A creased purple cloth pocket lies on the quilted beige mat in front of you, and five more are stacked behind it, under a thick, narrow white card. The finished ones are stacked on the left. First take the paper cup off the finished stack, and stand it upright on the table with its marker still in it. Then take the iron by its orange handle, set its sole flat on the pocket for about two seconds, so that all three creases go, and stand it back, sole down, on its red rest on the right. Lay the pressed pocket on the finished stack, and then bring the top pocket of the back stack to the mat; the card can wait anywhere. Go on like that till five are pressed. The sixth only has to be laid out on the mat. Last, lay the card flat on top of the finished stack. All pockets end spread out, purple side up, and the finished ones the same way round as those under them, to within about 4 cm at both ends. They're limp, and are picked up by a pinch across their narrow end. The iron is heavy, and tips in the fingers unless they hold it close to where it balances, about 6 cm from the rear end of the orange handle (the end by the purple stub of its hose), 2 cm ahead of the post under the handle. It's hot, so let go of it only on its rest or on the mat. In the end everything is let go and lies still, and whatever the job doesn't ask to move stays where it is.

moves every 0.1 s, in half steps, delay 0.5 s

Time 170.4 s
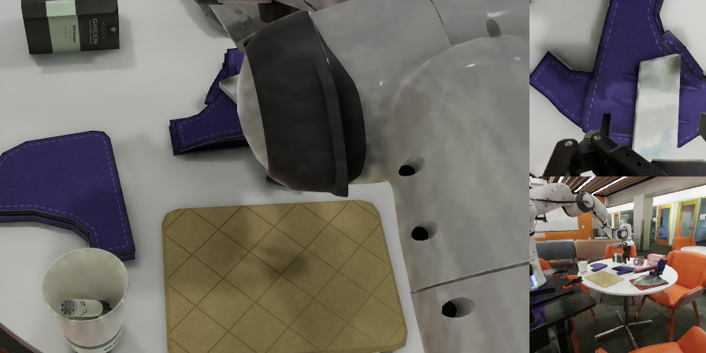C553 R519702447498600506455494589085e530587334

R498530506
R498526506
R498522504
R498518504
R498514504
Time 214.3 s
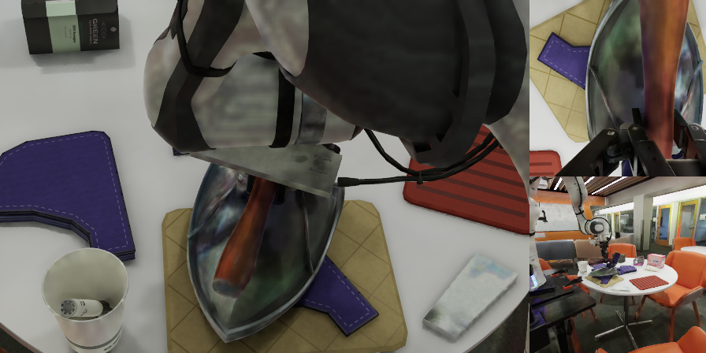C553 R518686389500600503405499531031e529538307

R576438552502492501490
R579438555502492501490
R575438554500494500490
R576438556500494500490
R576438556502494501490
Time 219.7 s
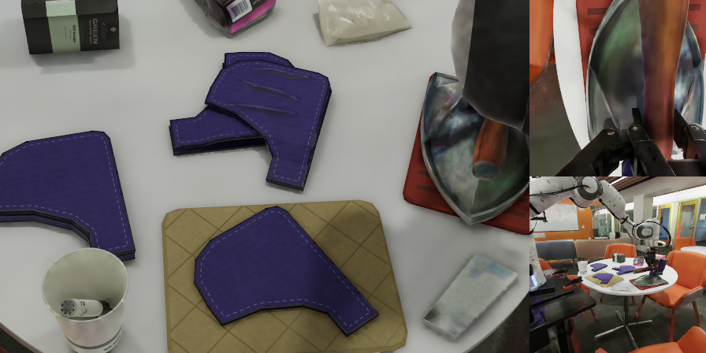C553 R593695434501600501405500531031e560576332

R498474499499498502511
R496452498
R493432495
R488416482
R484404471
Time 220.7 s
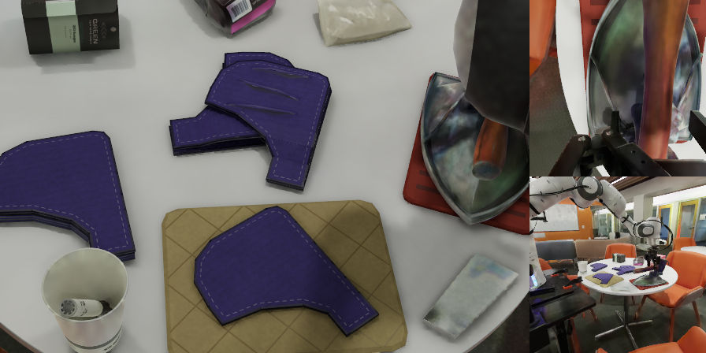C553 R594689437500600503404499529070e560573331

R439460383497474497505
R440462379497474497505
R443464383497474497500
R440470381497474497500
R438476380500472496500
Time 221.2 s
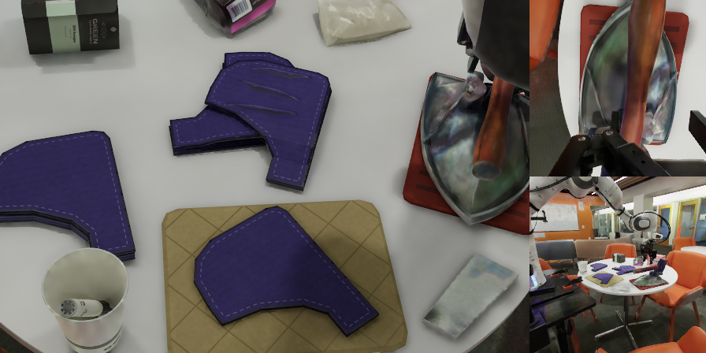C553 R586681428499600501401498517070e557561326

R443482384500474496500
R442490382500472496500
R442496382500472496500
R445500388500474496500
R445508390502474496506
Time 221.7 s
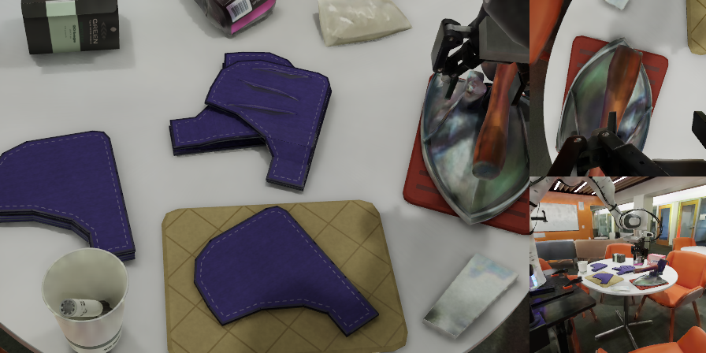C553 R577679416498600500400498503075e553549319

R447514390502472496506
R451516396502472496500
R453524400502472496500
R454530402501472498500
R457530408501474498500
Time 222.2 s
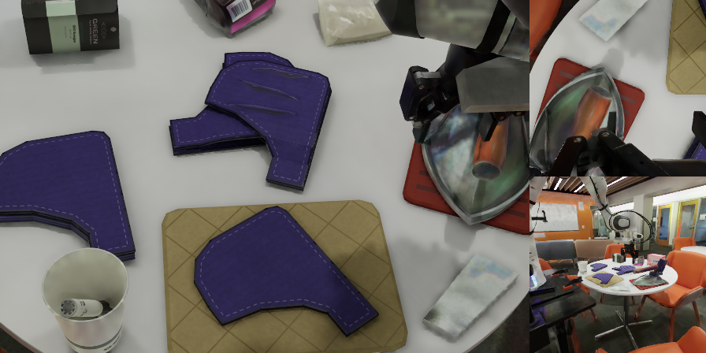C553 R566682400499600499401499485076e550541313

R458534410502472496500
R458540410502472496500
R462540416502472496500
R459548417500472496505
R460552420500472496505
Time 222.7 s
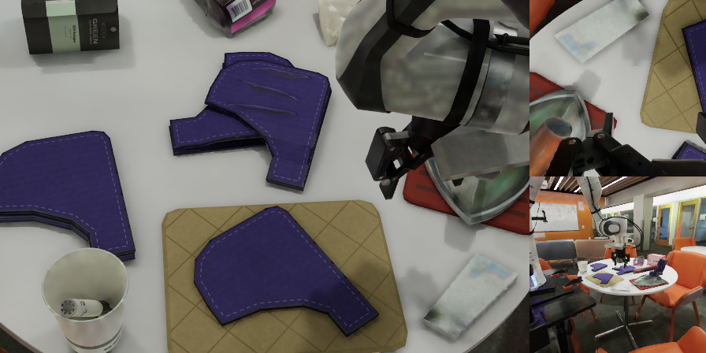C553 R557690387499600499405498470081e549540311

R460552425501472498500
R465554429501474498500
R472550438501476498500
R478544445501478498500
R486526457501484498500
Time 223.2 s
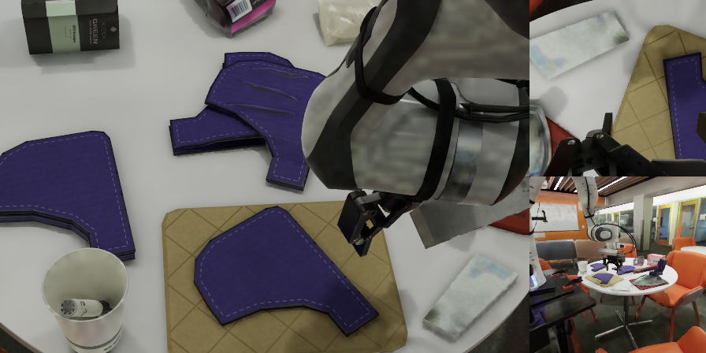C553 R550700376499600499411499455086e548541312

R489522465501488498500
R491518470502492496500
R492516473502494496500
R491516475
R497510477
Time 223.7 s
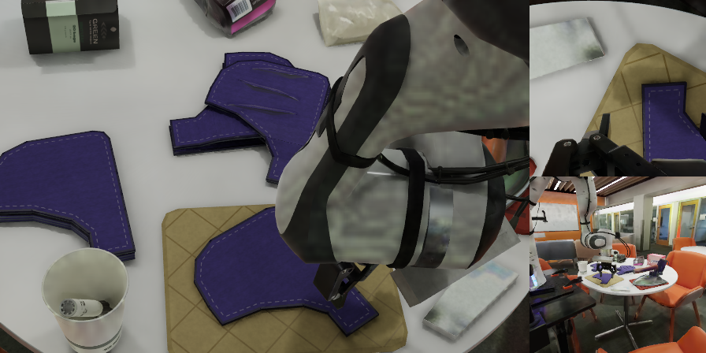C553 R545710369499600499417499445086e547546317

R500508480
R500508485
R501506487
R501506487
R501506487
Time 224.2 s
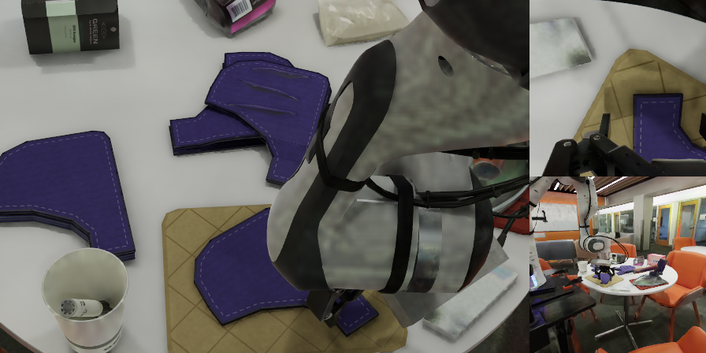C553 R543715366499600499419499442086e546550320

R501502487
R501498487
R501494487
R501492487
R502492486
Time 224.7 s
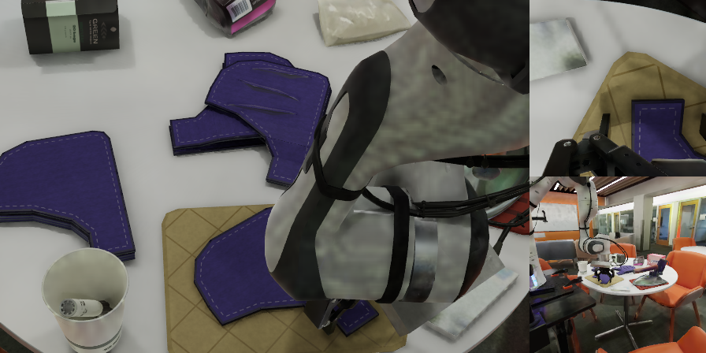C553 R543718366499600499419499442086e546552321

R502492486
R501492487
R501492492
R502490496
R501490498
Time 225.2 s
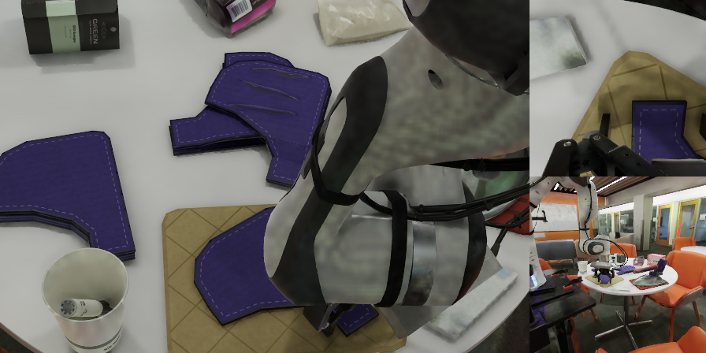C553 R543718366500600500420500440086e545553322

R500490500
R500494500
hold
hold
hold
